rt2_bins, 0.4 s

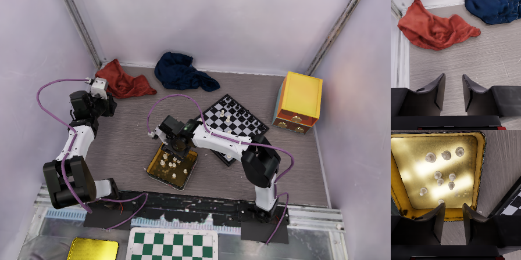R 195 47 84, 14 30 -94, 94 -35 2, 33. L 372 362 166, 90 -13 -41, -15 -99 0, 32. Camera -195 -34 991, 49 3 -87, 8 -100 1

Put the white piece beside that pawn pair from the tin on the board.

0 93 145 104 131 127 143 155 128 128 128 128 128 128 161
